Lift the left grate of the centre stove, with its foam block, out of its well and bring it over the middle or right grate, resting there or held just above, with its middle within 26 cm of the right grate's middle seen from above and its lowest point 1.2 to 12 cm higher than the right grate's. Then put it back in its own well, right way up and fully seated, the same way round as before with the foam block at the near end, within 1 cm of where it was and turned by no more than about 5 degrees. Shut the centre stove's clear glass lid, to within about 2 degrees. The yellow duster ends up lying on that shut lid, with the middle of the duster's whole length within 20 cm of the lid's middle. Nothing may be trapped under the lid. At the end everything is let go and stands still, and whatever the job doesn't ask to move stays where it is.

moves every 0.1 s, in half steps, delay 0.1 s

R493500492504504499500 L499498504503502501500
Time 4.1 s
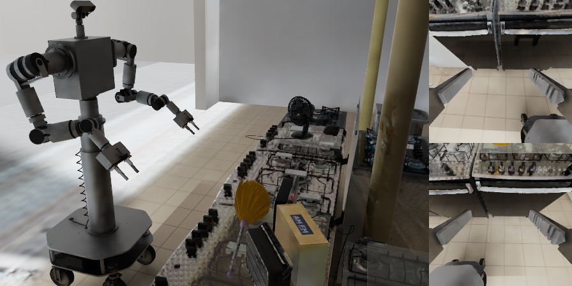C520 R410675633567569474464500407077e299639666 L472694844570568479466505406078e362642886 E500539

R487496481504508499500 L506490513504504501500
R472494463510516499500e483492462 L504488524509508501500
R460494446518524498500e475490452 L503486533512512504500
R444498428523532499491 L502482544517518507493
R433498417529540498491 L502480554523522507493
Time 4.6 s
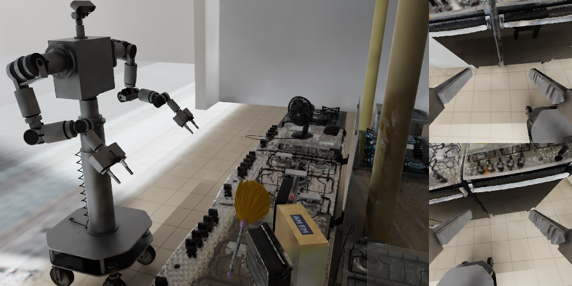C520 R401676622563572472446515417071e294638661 L471693851563574479456513411073e367639897 E500539

R430496414531542498492 L502476563526524508492
R427496411530542496494 L501474571529528509494
R427496411530542496493 L500474574531530510493
R429496410531542498494 L500474574531530510494
R429494410531542498493 L502472573530528509492
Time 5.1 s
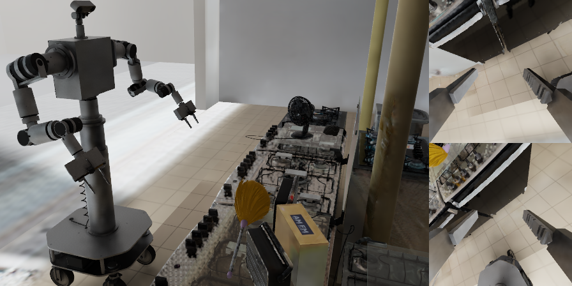C520 R382676602555579472422536450060e290637656 L469689867551585484433527431062e379628916 E500539

R430494412530542496494 L499472572531528510493
R430494412530542496493 L501472570531530510493
R430494412531540498494 L503472571530530509494
R429492410528540497492 L503472564526526508494
R430492414528542497494 L502476554524522509495
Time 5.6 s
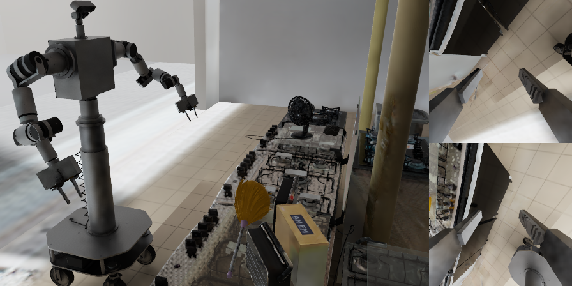C520 R360677576546586478412547503046e291632643 L466684887536593498412534466047e390610930 E500539

R441494425525536498495 L505478545519518506495
R451492437520528497500 L506480536514514504500
R468492456515518499500 L506486523509508501500
R481490470506510500500 L506488513506504498500
R490492484 L506490506
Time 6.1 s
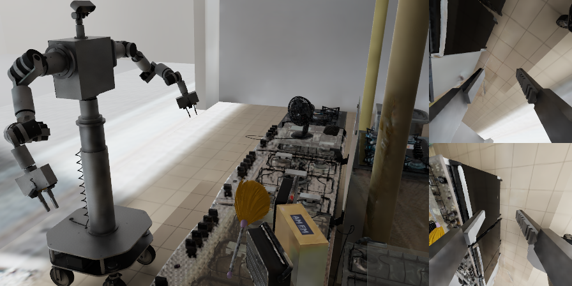C520 R349677563542589483417546531042e292626633 L465681895532595506407533481043e394603934 E500539

R497494492 L507492502
R501494496 L508492499
R501494496 L508492499
R501494496 L508492499
R501494496 L504496499
L502498499
hold
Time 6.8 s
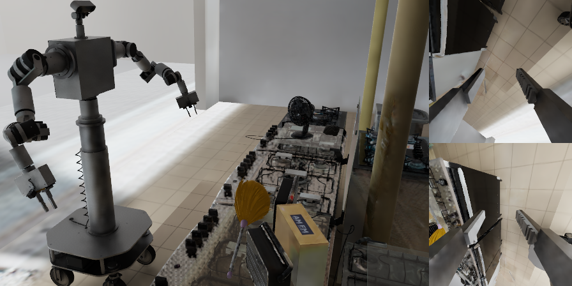C520 R348676562542589483417546532042e293625632 L466681896532594507407533482043e396602934 E500539

hold
B505501497
B510503493
B514504491
B518506490
B519506489
B519507488
B519507488
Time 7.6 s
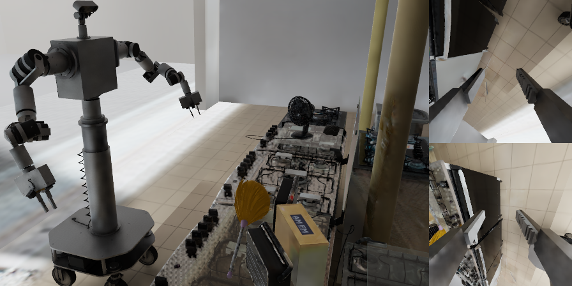C520 R349676561542589483418546534042e294625632 L472681893533594506407533484043e401602932 E500539

B519507488
B519507488
B519507488
B519507488
B519507488
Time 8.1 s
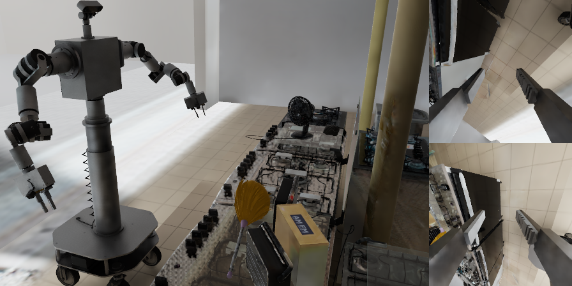C520 R348676560542589481419546536042e296625633 L481681888533594505407533487043e412602930 E500539

B519507488
B519507488
B519507488
B519507488
B519507488
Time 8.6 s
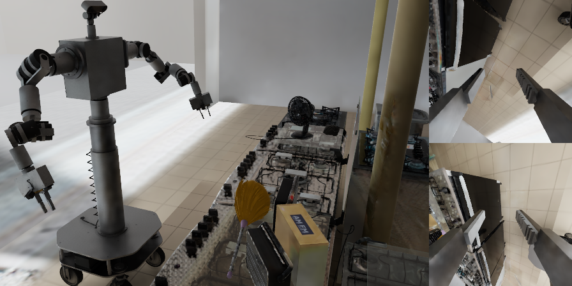C520 R348676559541589480420546539042e298625633 L491681883533594504406533490043e423602926 E500539

B519507488
B519507488
B519507488
B519507488
B519507488
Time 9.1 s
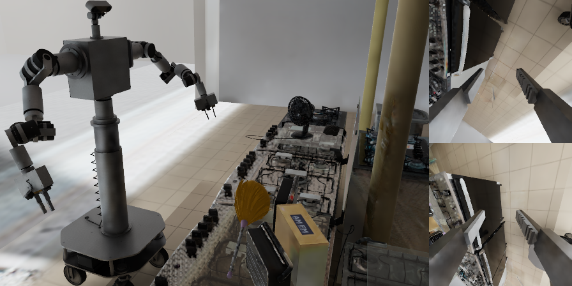C520 R348676558540589479421546541042e299625634 L499681878533594503406533492043e432602923 E500539

B519507488
B519507489
B519507489
B519507488
B519507488
